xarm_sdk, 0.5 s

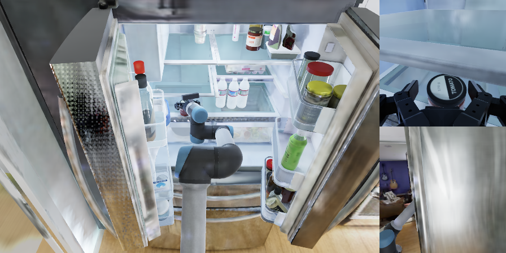R 935 176 290, 89 29 -35, 31 -95 -1, 78. Camera -268 146 1106, 77 0 -64, 0 -100 0
arm.set_servo_cartesian([935.4, 175.6, 290.2, -179.1, -69.7, 17.0])
arm.set_gripper_position(776)

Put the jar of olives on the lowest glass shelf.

arm.set_servo_cartesian([844.9, 149.6, 296.2, -180.1, -65.4, 28.1])
arm.set_gripper_position(665)
